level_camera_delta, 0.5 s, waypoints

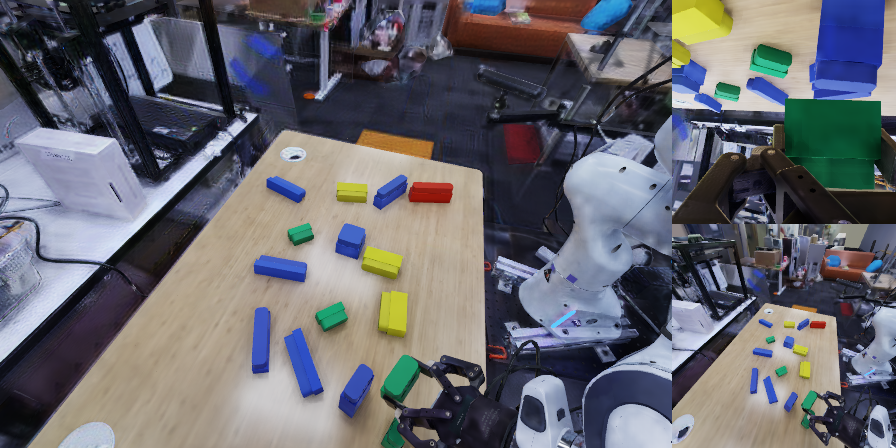R 126 524 173, -61 53 59, -64 10 -76, 63. Camera 686, 3 72 69, 100 -5 0

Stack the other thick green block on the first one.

R518535464498492516460
